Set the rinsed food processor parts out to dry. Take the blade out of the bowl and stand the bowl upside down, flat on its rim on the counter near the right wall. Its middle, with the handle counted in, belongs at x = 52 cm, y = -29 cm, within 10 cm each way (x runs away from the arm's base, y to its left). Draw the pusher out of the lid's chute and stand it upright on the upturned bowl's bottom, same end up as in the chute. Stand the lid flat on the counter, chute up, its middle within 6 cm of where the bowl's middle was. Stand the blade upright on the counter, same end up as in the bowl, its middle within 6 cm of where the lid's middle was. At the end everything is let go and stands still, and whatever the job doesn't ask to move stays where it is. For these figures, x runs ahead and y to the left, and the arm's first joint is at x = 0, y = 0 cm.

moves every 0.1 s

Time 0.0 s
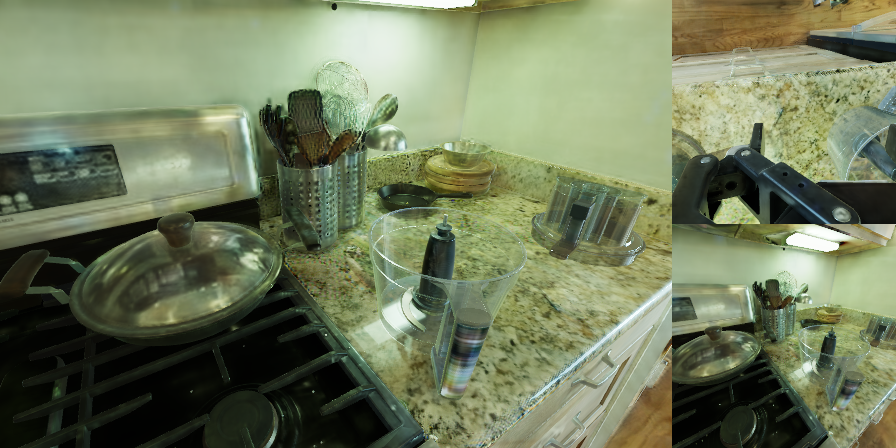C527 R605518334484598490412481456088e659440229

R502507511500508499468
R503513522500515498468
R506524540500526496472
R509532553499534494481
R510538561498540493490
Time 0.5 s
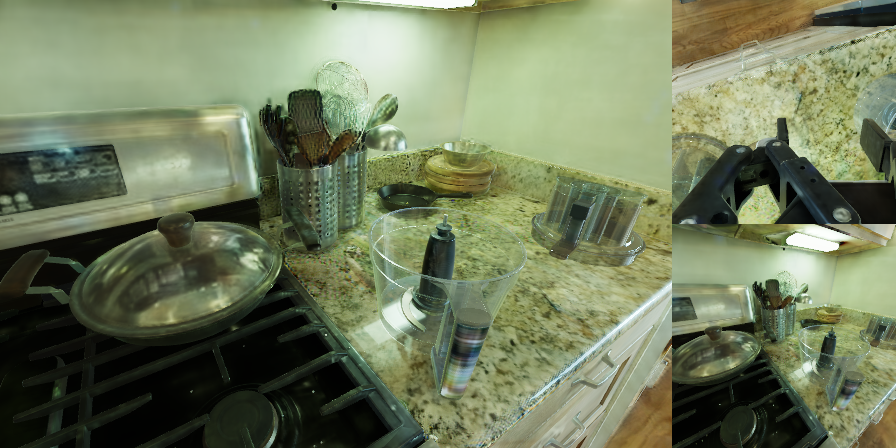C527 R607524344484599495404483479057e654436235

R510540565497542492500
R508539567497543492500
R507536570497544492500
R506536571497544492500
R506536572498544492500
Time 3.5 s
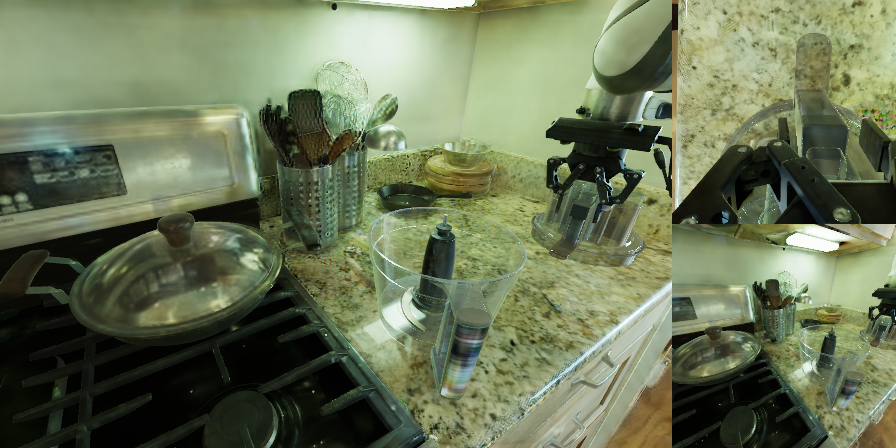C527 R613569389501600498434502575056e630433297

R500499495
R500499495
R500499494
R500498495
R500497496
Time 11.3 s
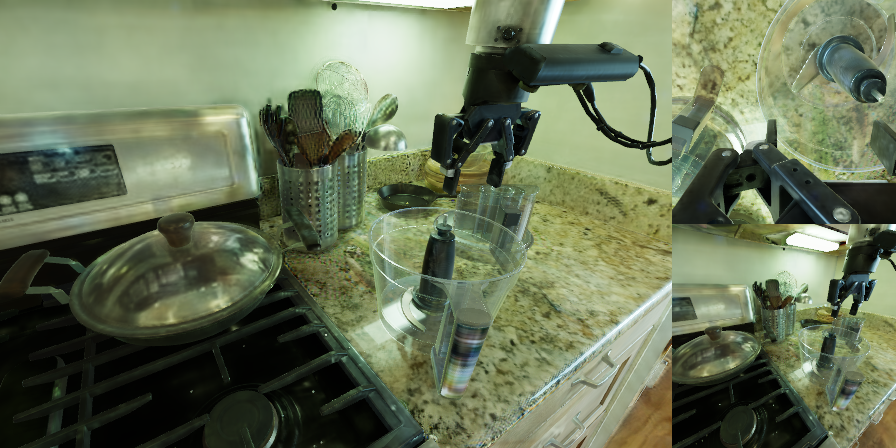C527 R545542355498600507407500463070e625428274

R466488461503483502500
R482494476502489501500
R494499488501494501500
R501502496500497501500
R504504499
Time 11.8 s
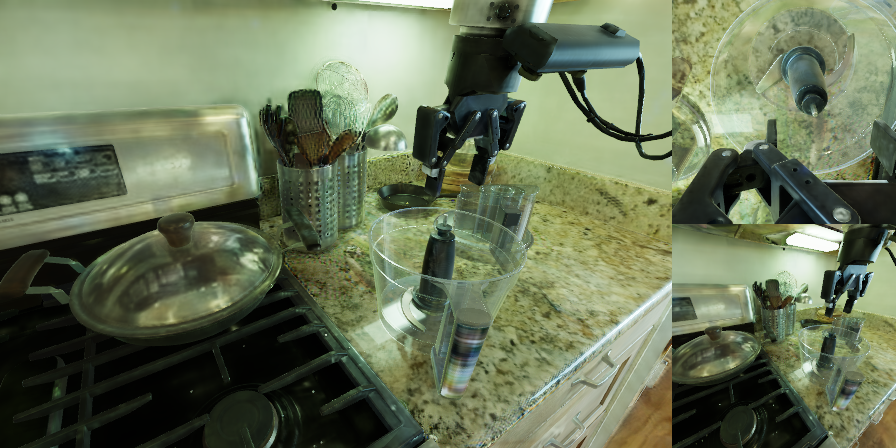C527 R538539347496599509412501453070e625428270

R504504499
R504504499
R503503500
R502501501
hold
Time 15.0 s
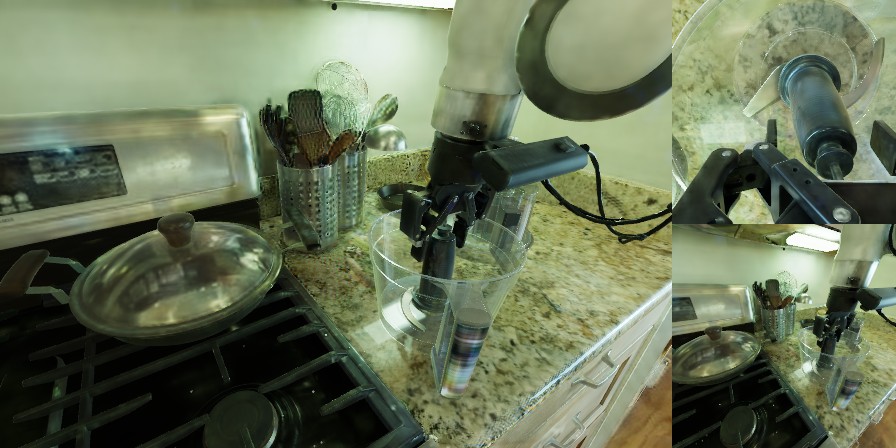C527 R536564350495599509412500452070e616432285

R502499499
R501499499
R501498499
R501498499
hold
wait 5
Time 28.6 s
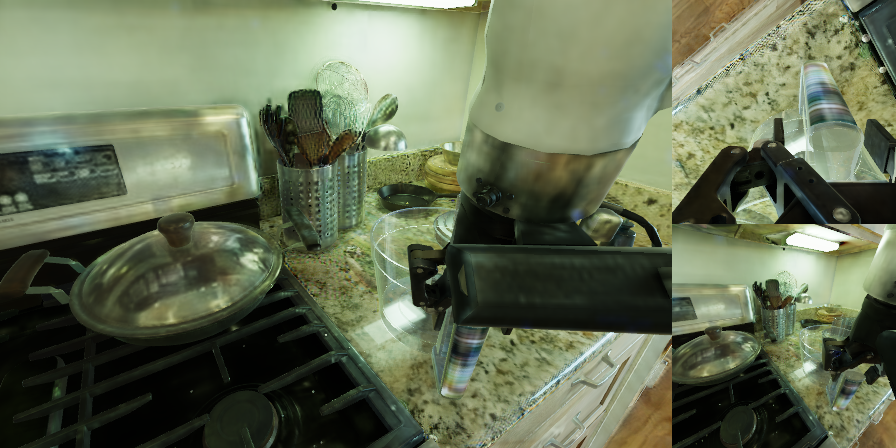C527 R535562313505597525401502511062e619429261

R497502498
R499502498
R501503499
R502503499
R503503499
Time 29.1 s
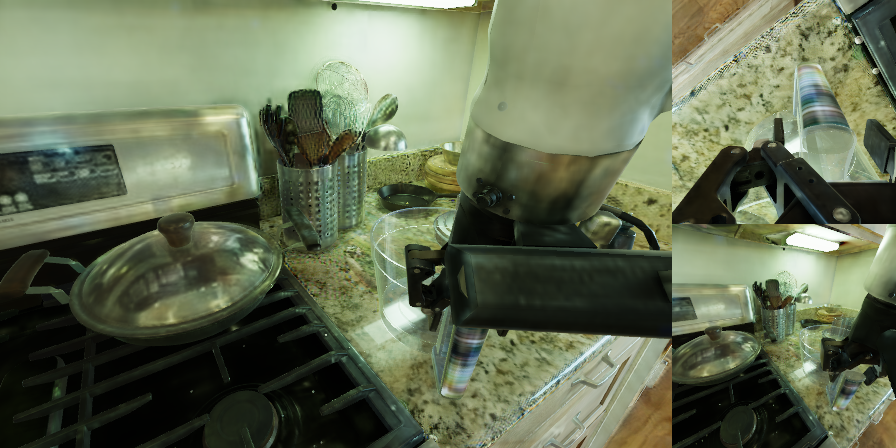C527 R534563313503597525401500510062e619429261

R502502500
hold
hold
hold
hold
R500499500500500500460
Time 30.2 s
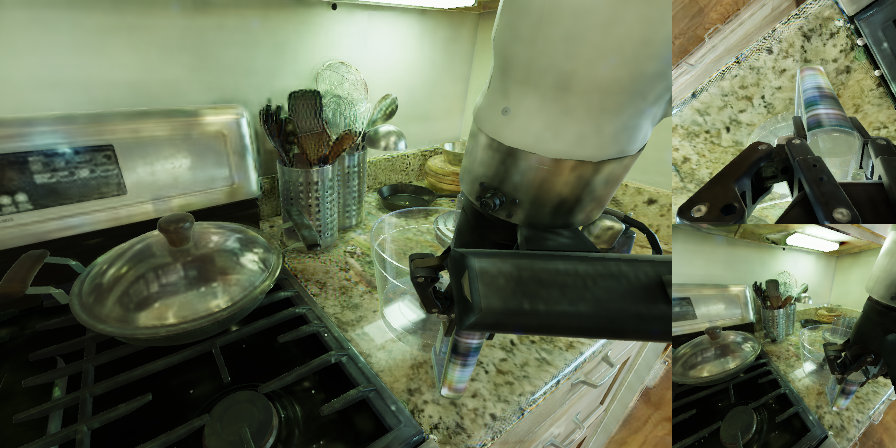C527 R534563313503597525401500510035e619429260

R500499500500500500465
R500499500500500500465
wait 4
R500482502502500500490
R501465504
R501445507505500499490
R501428509508499498490
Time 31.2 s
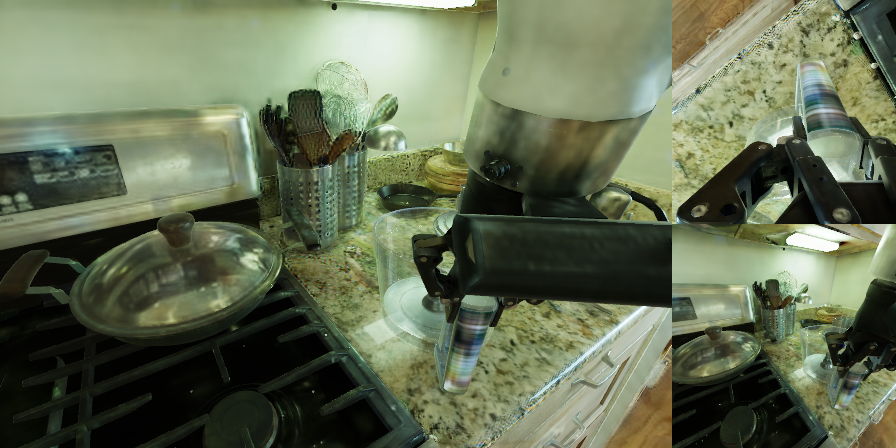C527 R535557314503597524401500512035e622429255

R500418510509498498490
R500414510508498498490
R502423520501498499490
R504434530494498500490
R505455544484498501490
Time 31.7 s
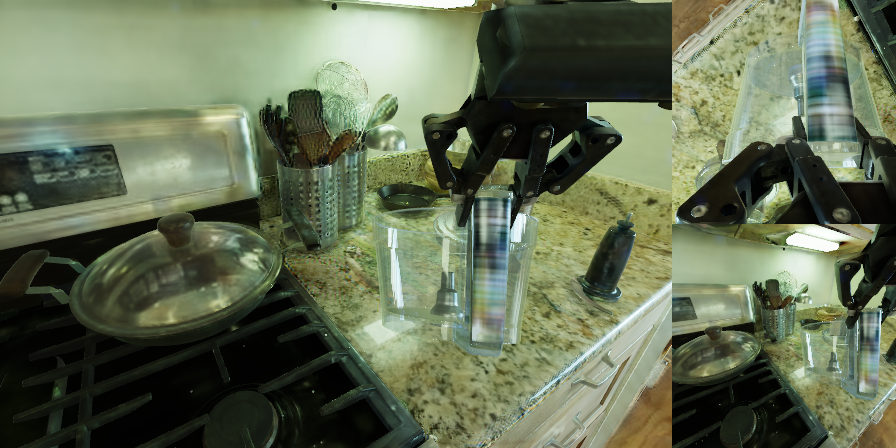C527 R536533320502596526401499511036e629431245

R505473554476499502490
R502488559472498502490
R499496563471498502490
R495500563478498502490
R493502560484498501490
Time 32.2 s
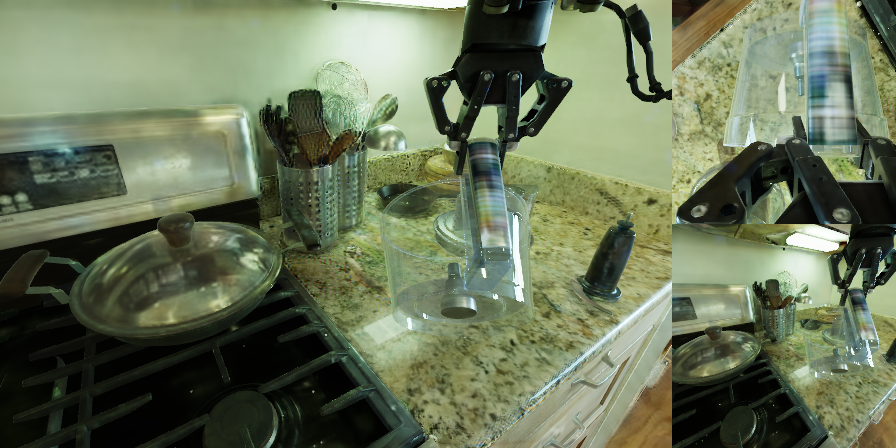C527 R540530341499600499401500512036e626428263

R493504556496498500490
R494506553505498498490
R496506553512498497490
R498506554515498497490
R500505553516500497490
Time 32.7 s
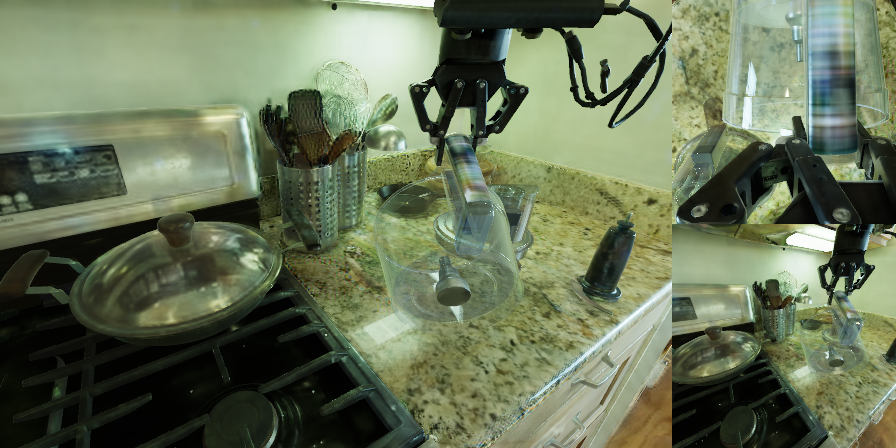C527 R540533359500600505400499510035e622429276

R502504553516500497490
R501501540512501498490
R500498528507501498490
R499498517504501499490
R498498513503500499490
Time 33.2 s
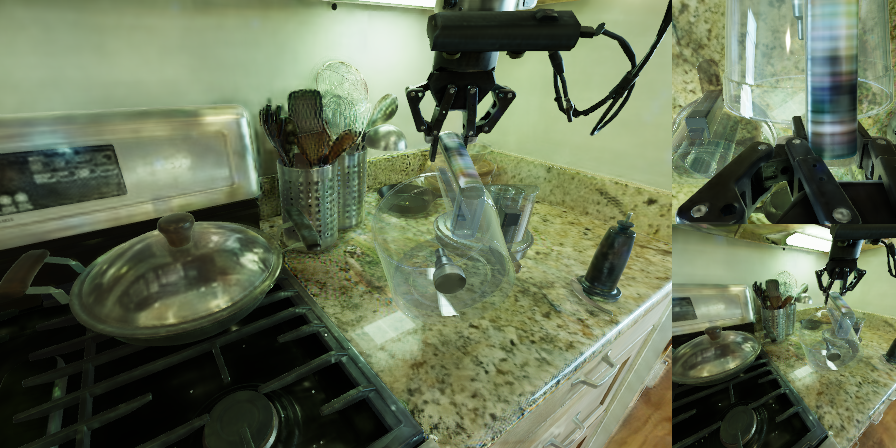C527 R541534367501599515400500510035e621430279

R498498512
R498498512
R499498510
R499498508
R499498504
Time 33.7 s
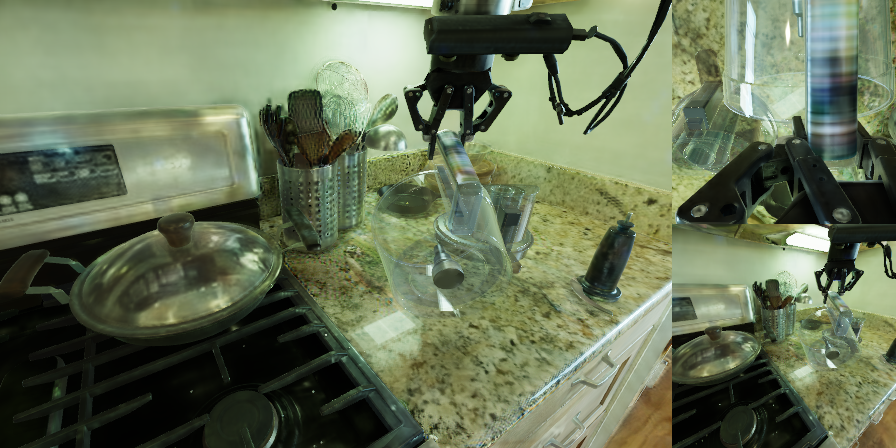C527 R541534370502599517400500510035e621430281

R498498501
R498498499
R499498497
R499498497
R499499497
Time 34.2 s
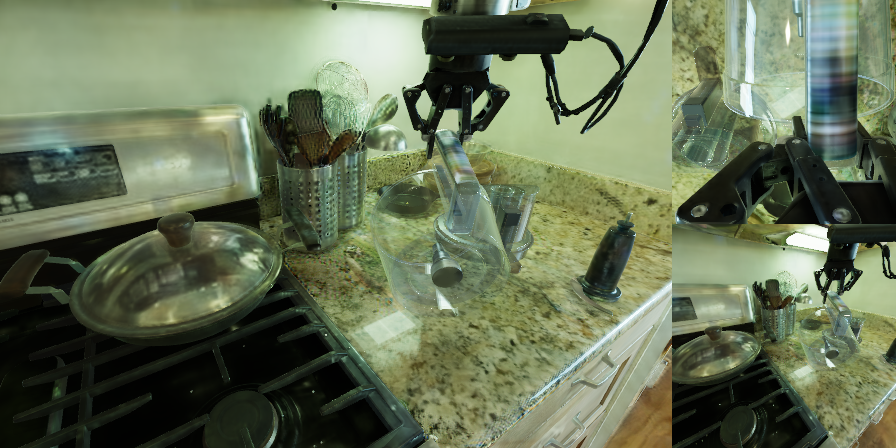C527 R540534371502598517400500509035e621430281

R500499498
R500499498
R501499498
R501499498
R501499499500501500514
R501499499500501500511
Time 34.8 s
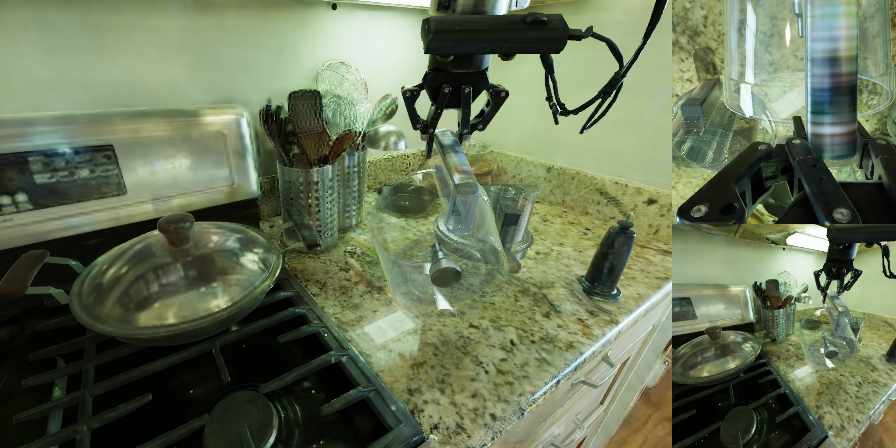C527 R540533371502598517400500510038e621430281

R501499499500500500511
R502501498499500499505
R504505496
R504507496
R504506496
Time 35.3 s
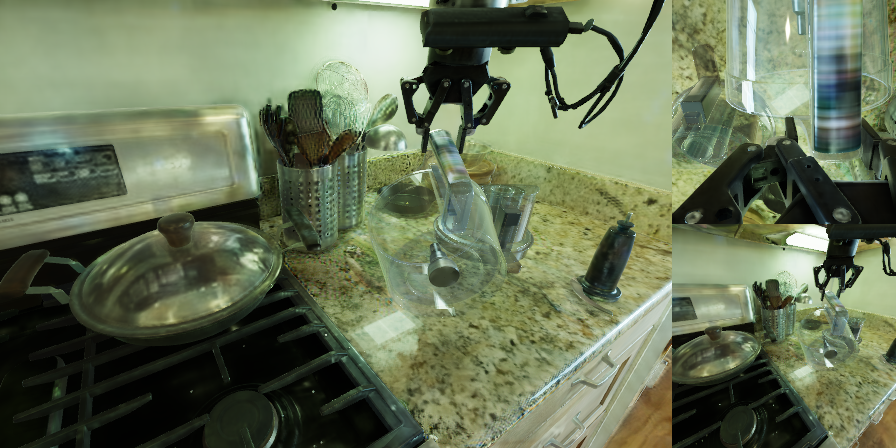C527 R540532371502598518401500510046e621430281

R503506497
R502505498
R501505499
R500503499
R498505487502499500500
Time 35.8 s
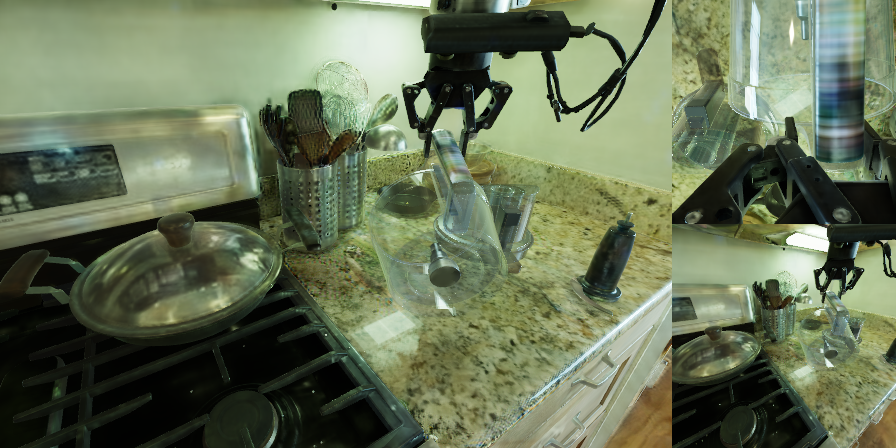C527 R540533370503599517401501510046e621430280

R497506474504498500500
R496508460507497500500
R497507451509497501500
R499505446511497501500
R502504446512497500500
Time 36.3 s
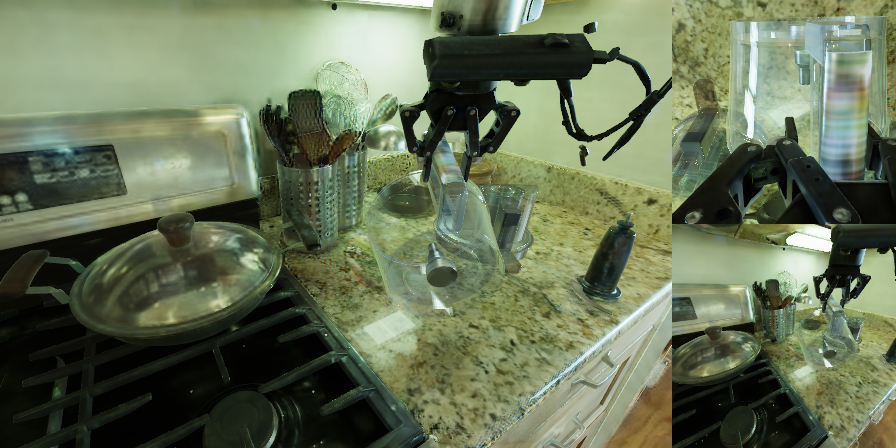C527 R537538355503598520400501506046e622429273

R504503452512497500500
R505502458511498500500
R505500475509499501500
R505497489507499501500
R504496499506499501500
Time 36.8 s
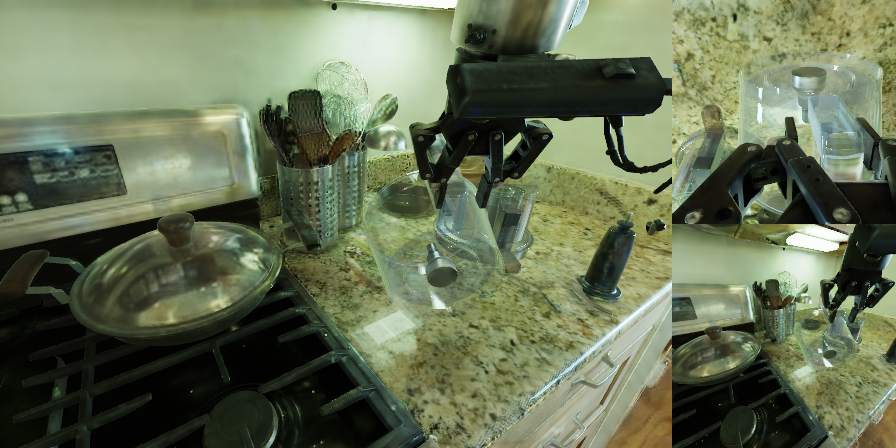C527 R538540342503596527400502504046e625428262

R502495503505499502500
R500496503504500502500
R499496503504500502500
R500496503503500501500
R500497502
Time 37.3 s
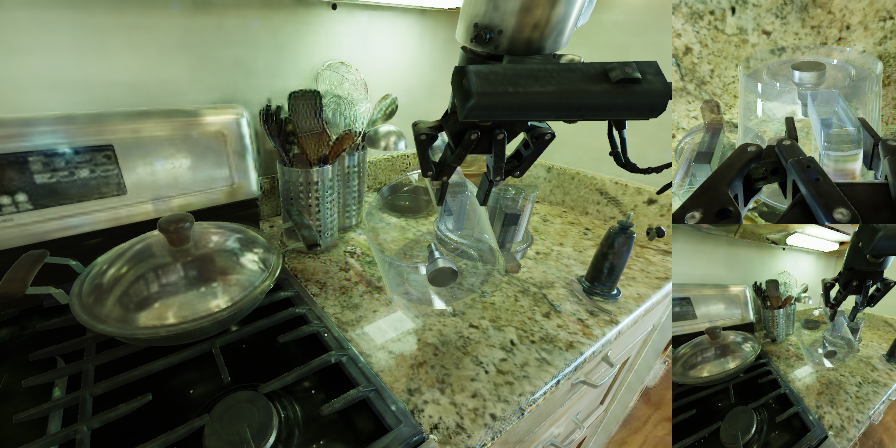C527 R538540342502595530400501504046e625428261

R500498501
R500499500
hold
hold
hold
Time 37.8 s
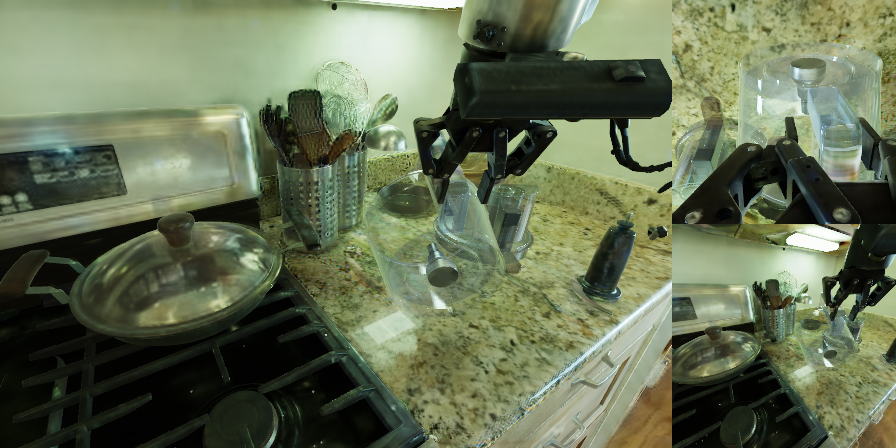C527 R539539343502595531400500504046e626428260

hold
R500500500500500500460
R500500500500500500460
R500500500500500500460
R500500500500500500467
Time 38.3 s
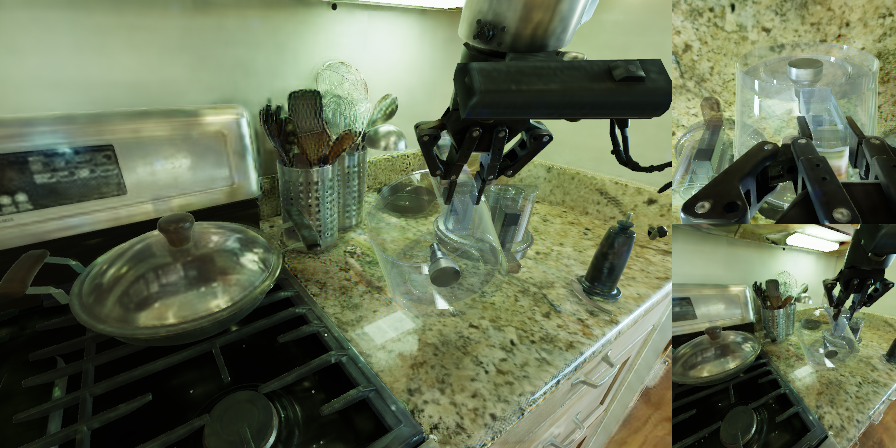C527 R539539343502595531400500504029e626428260

R500500500500500500471
R500500500500500500472
R500500500500500500471
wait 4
R500482504498500500490
R500464508497500500490
R500439514495500500490
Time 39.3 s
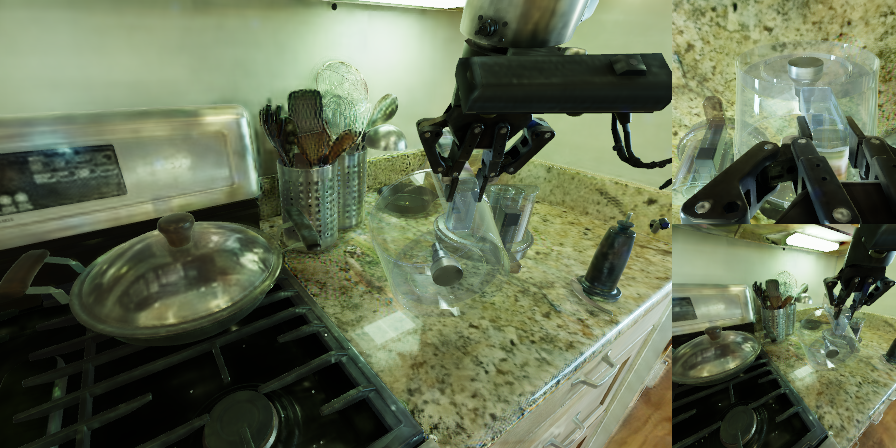C527 R540537344502595530400501505029e626428260

R498417518493499500490
R497403520492498501490
R496398520492497502490
R502401522491495502490
R508404525491494502490
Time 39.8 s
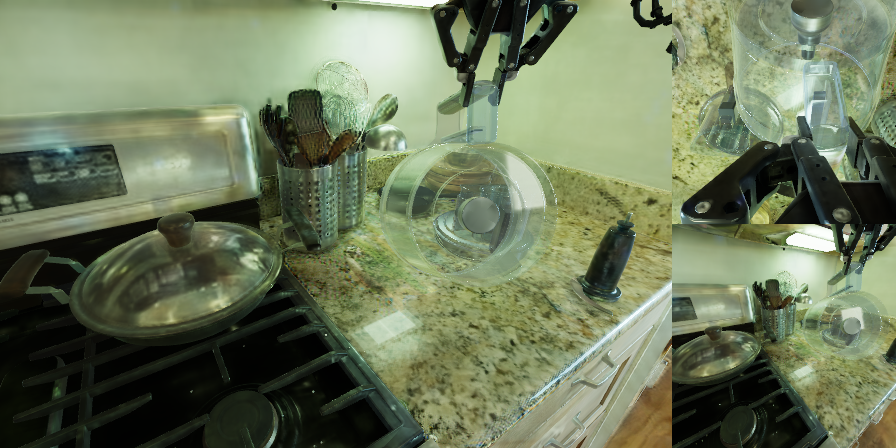C527 R543509352503597523400502506029e630428258

R520413531490492502490
R530420535489491501490
R542433539489489501490
R551444543489487501490
R558459545489485502490
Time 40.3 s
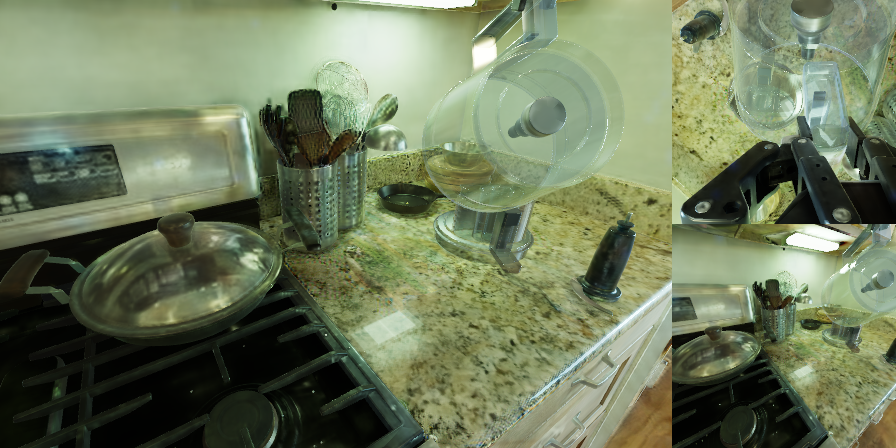C527 R561487366504599514400504497029e632428261

R562470545490484502490
R564479544490483502490
R565484542491483501490
R564486542491483502490
R565487542492483502490
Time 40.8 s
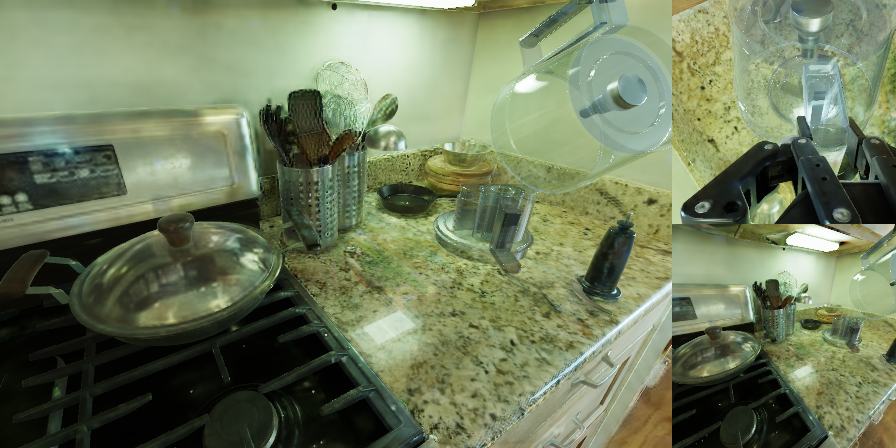C527 R590485382504600504402505480029e633427268

R566486544493483502490
R567486545493483501490
R568488546493483501490
R569491547493483500490
R568502547493484500490
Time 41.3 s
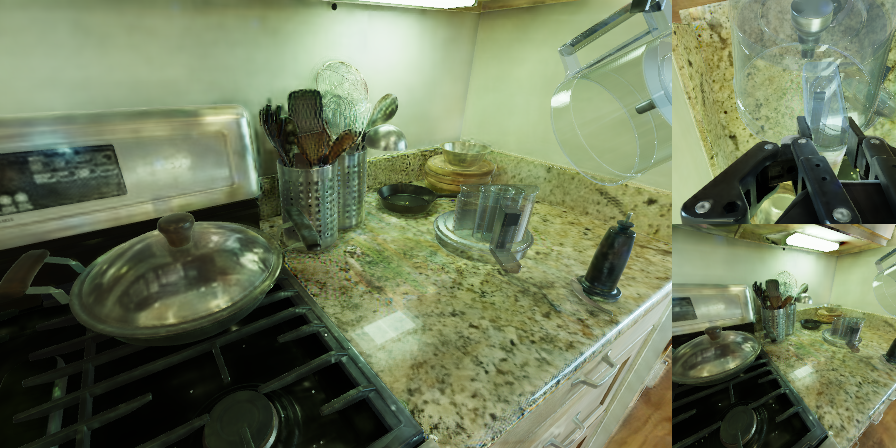C527 R618487396504600497407502464029e634429280

R567512547492484499490
R558528542492486498490
R550540538492487498490
R535553531493489498490
R524560527495491498490
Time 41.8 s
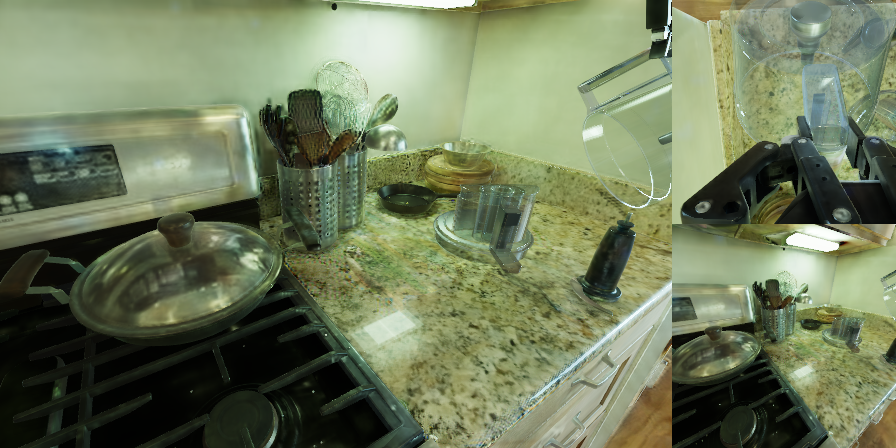C527 R640504408507599487412500452029e634433295

R513557520497493498490
R507552513498494499490
R503529507499496500490
R501508504500496500490
R501492504501497500490
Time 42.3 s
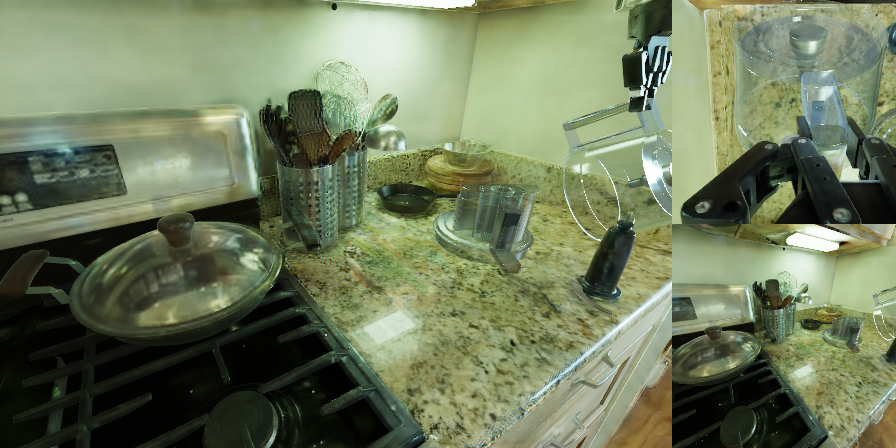C527 R642524411509598483413500450029e634436303

R501485504502497501490
R500484505502497501490
R500484505502497501490
R500485504502497501490
R500489503
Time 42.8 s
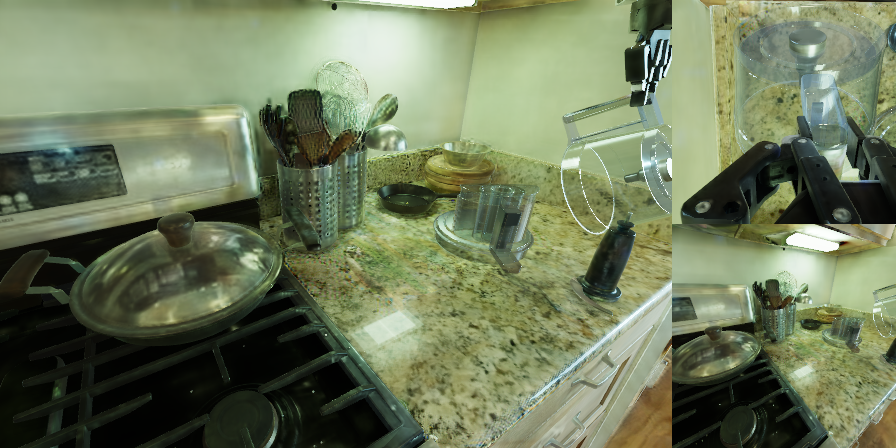C527 R642521412509598485415500448029e634436303

R500494501
hold
R499502499
R499503498
R499503499
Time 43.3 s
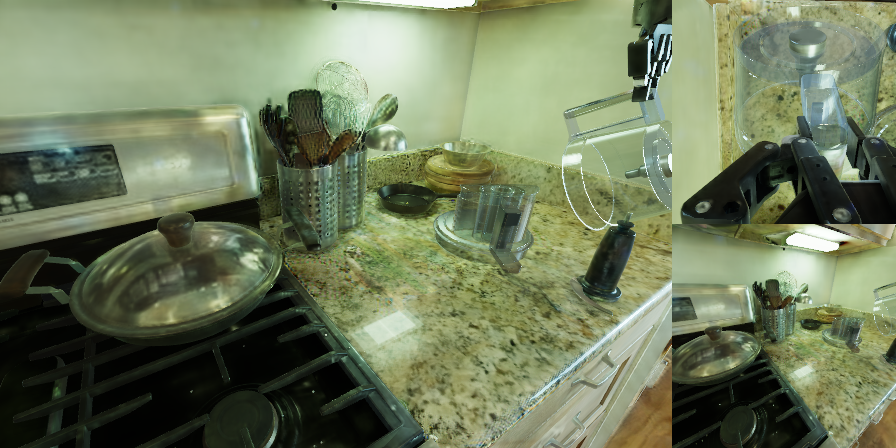C527 R642519412509599486415500447029e634436302

R500502500
R500502501
R500502501
R500502502
hold
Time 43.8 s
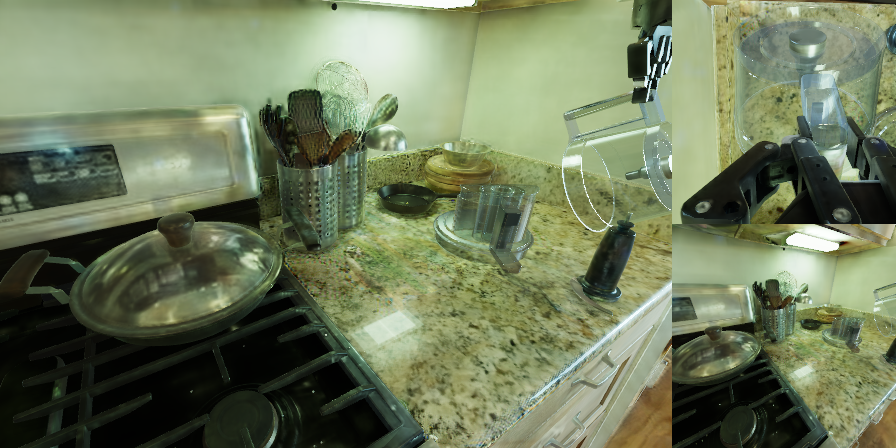C527 R642520412509598485415500447029e634436302

hold
hold
hold
hold
hold
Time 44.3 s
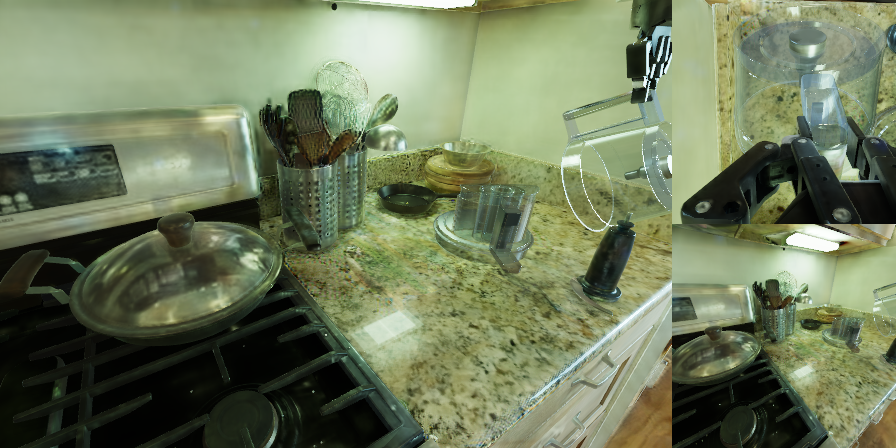C527 R642520412509598485415500447029e634436303

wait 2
R504509493
R508518486
R506525488
R503529492
R494525507505500502490
R486520520508500503490
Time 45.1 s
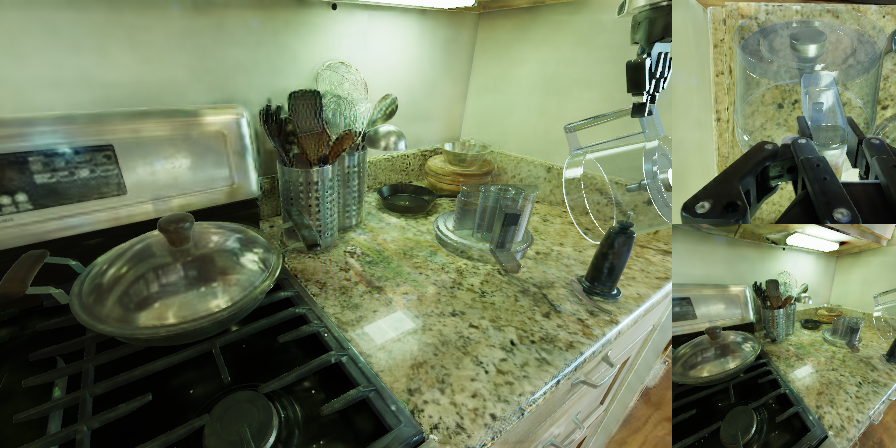C527 R643526411509598485415500448029e634436304

R477516533512500506490
R470519542514500508490
R467523547515500510490
R466526549516501511490
R467530549516500511490
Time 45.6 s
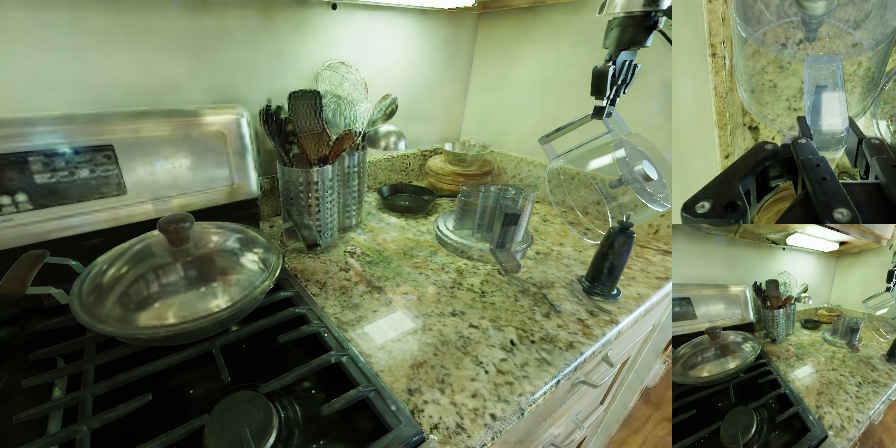C527 R634530426501600502415501447029e633438307

R468532549516500511490
R470535547515500511490
R472537545515500511490
R474540543515501510490
R476543542515501510490
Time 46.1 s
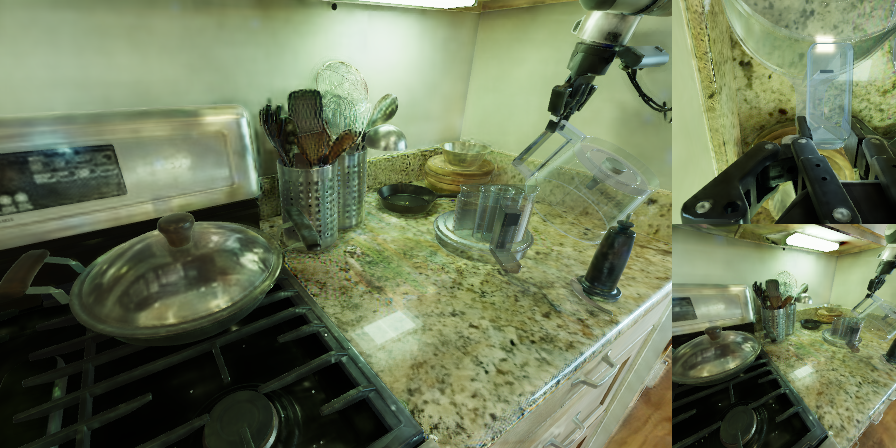C527 R623540443488597520415501447029e632443315

R478545539513501508490
R480547536510501507490
R484545531507501505490
R487543527504501503490
R491536521503501502490
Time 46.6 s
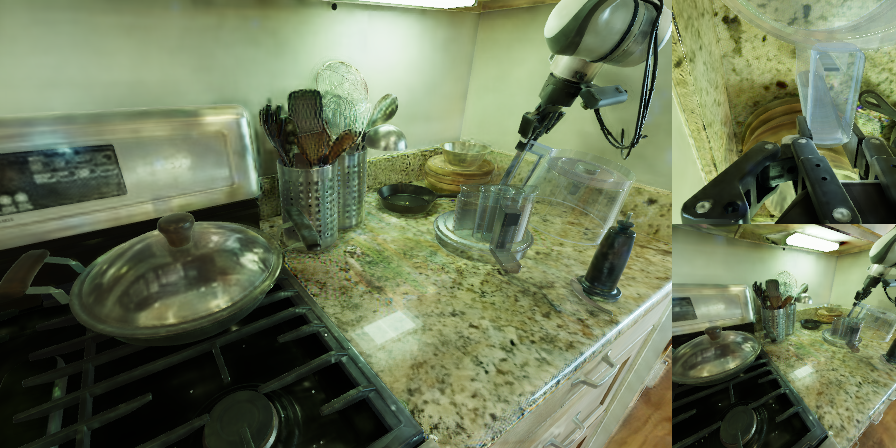C527 R615554454483594529415500447029e631451324

R494530517
R496523513
R498518511
R498514508
R499512507
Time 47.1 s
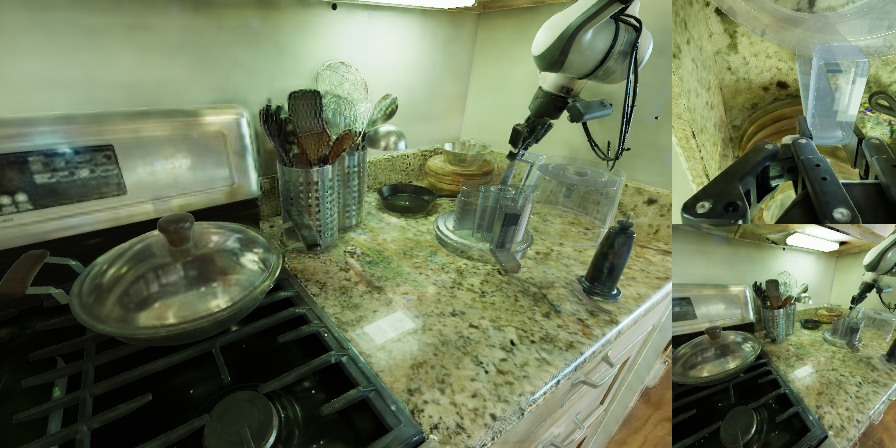C527 R613560458482594528415500447029e630457328

R499509505
R500507504
R500506503
R500506503
R500505503
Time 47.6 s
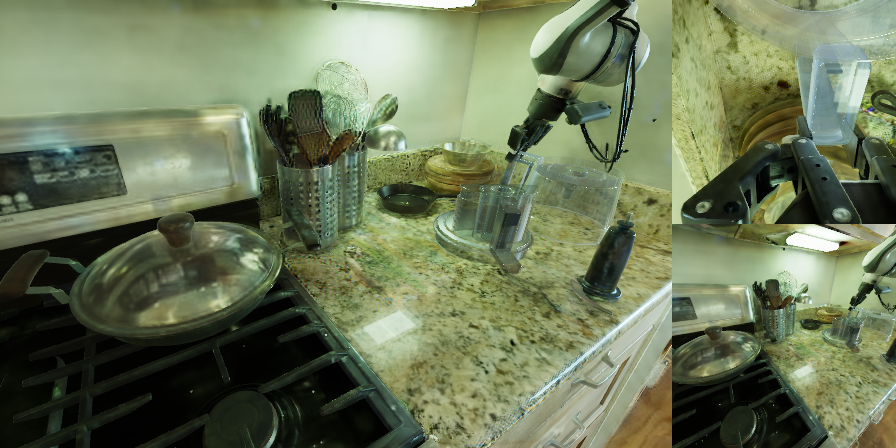C527 R613561459482594529415500447029e630457329

R500505502
R500504500
R500503498
R500502497
R500502496
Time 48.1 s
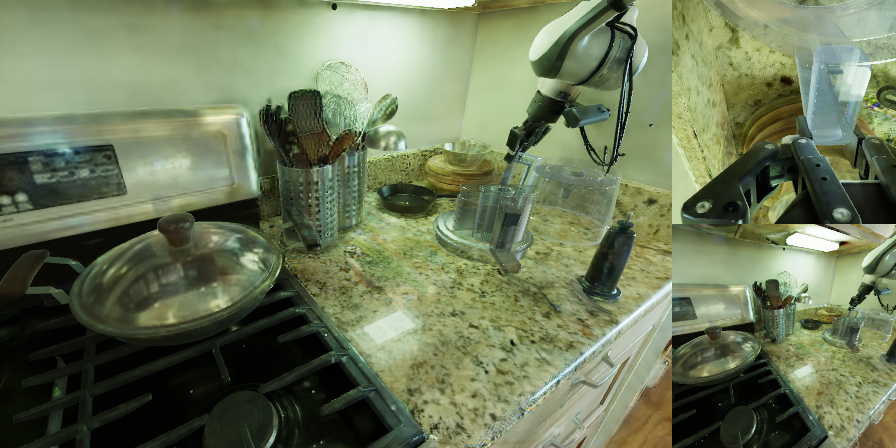C527 R613561460481593531415500448029e630458330

R500502496
R500502496
R500502496
R501502496
R501502496499500500526
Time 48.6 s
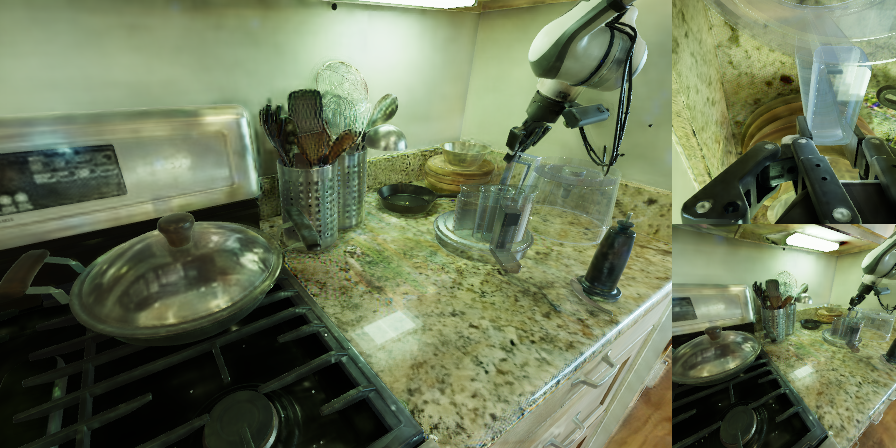C527 R613561460481593531415501448029e630458330

R501502496499500500526
R501502496499500500526
R501500497499500500518
R501498499499500500509
R500497500
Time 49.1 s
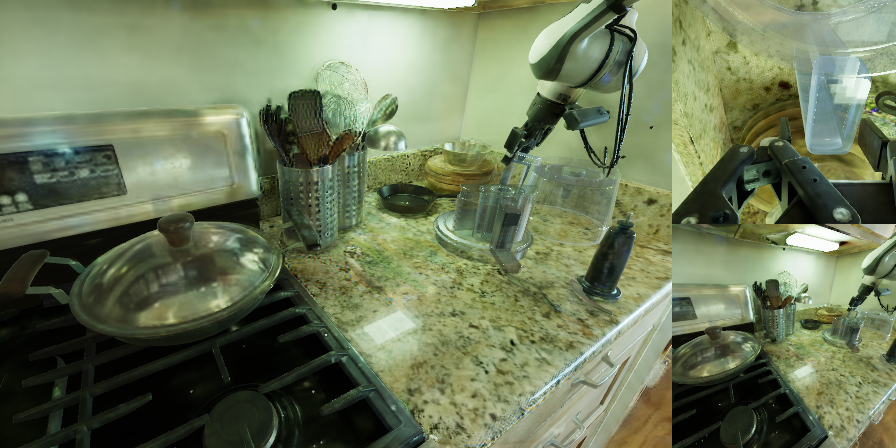C527 R613562459481593531415500448054e630458330

R500497499
R500498499
R500499499
hold
hold
